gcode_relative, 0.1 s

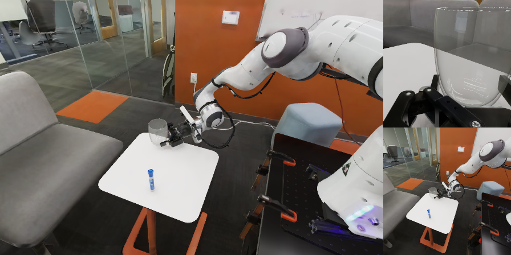R 683 -92 33, 65 75 -14, 76 -65 1, 82. Camera 309 429 593, 29 -74 -61, -91 -41 6

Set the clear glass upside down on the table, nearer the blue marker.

G91 G1 X-9.0 Y12.0 Z9.5 A-0.7 B-1.2 C3.8 S41.6
